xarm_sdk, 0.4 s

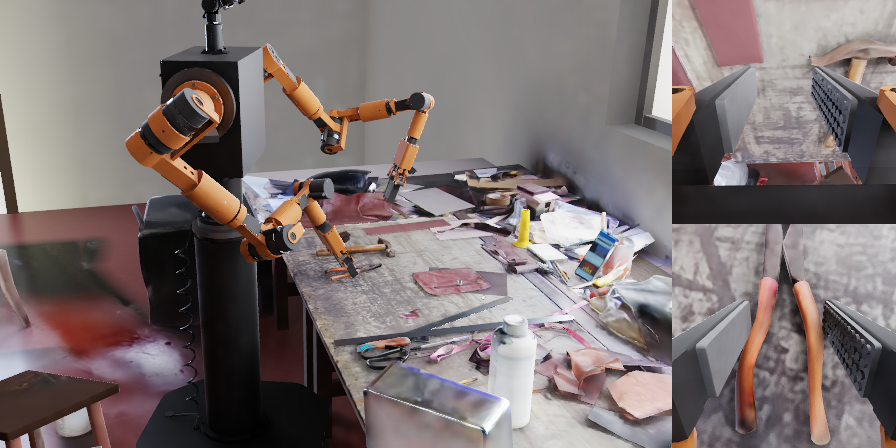R 305 229 20, 37 38 -85, 57 -81 -12, 48. L 408 542 144, -33 -10 -94, 31 -95 -1, 37. Camera 474 -1776 895, -10 93 -34, 99 10 0
right.set_servo_cartesian([304.9, 229.0, 19.8, -172.1, -31.4, 31.2])
right.set_gripper_position(557)
left.set_servo_cartesian([408.1, 541.9, 144.5, -179.7, 20.0, 17.9])
left.set_gripper_position(437)

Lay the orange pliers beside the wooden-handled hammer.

right.set_servo_cartesian([304.3, 228.4, 19.3, -172.1, -31.4, 31.2])
right.set_gripper_position(786)
left.set_servo_cartesian([408.2, 542.0, 144.4, -179.7, 20.0, 17.9])
left.set_gripper_position(456)
